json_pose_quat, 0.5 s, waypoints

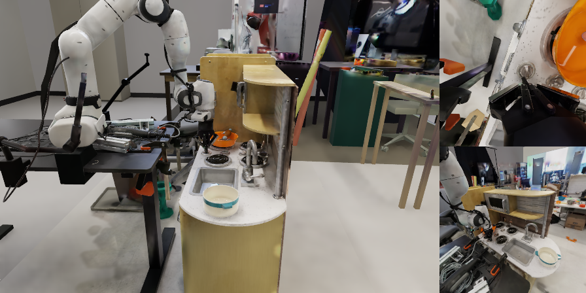R 474 200 24, 0 -2 -100, 92 40 -1, 0. Camera 664 -1162 564, -8 93 -35, 100 9 0
{"arm": {"position": [0.474, 0.200, 0.024], "rotation": [0.005, 0.548, 0.837, -0.007], "gripper": 0.000}}

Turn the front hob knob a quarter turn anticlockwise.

{"arm": {"position": [0.482, 0.214, 0.024], "rotation": [-0.003, 0.534, 0.846, -0.003]}}
